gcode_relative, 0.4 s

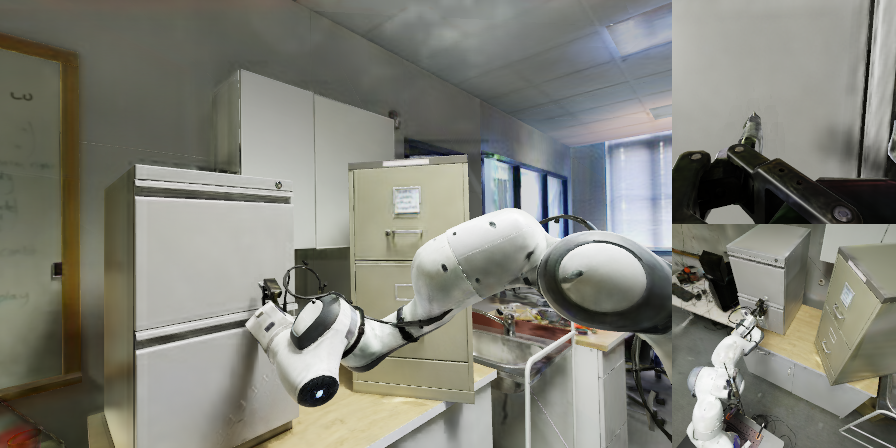R 814 195 376, 96 -11 26, 26 3 -96, 88. Camera 36 510 545, 82 -58 2, -58 -82 -2

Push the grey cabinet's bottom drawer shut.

G91 G1 X-6.7 Y-0.6 Z-5.9
